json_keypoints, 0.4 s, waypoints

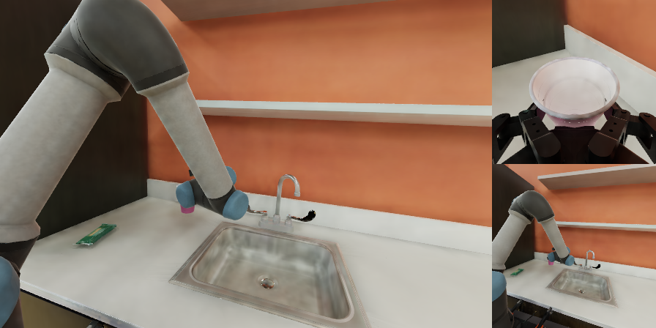R 627 113 225, 42 77 -47, 88 -48 -1, 76. Camera -62 -324 508, 95 25 -16, 27 -96 6
{"arm": {"points": [576.5, 20.1, 282.2, 585.3, 136.0, 225.7, 669.1, 89.7, 225.1]}}

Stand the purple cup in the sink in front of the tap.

{"arm": {"points": [537.1, -125.2, 283.4, 560.2, -12.5, 224.4, 637.7, -69.2, 224.7]}}
